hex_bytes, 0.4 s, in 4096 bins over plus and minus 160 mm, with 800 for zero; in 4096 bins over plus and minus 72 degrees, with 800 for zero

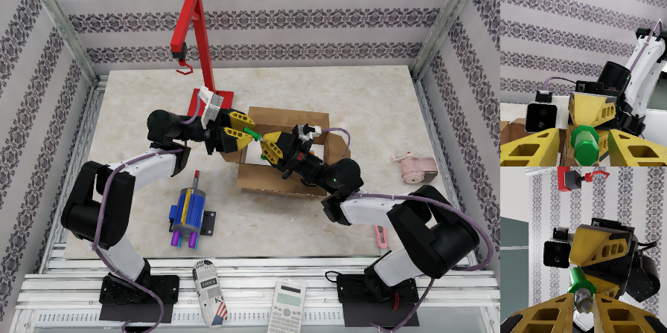R 24 666 440, -85 -33 41, -36 93 0, 12. L -14 646 451, 98 -11 -17, -18 -18 -97, 31. Camera 956, -2 87 49, 100 2 0

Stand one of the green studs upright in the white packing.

800800800800800800AC680D8078067FE805808FFF
